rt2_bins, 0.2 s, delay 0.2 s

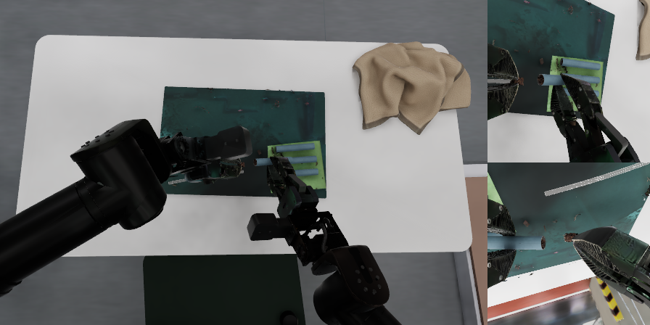R 431 -157 87, 78 21 -59, 63 -29 72, 17. L 428 -68 125, 3 -51 -86, -100 -6 0, 5. Camera 308 -34 850, 17 -7 -98, -10 -99 5

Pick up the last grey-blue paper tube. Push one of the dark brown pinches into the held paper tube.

0 128 128 128 128 128 128 226 128 128 128 128 128 128 253
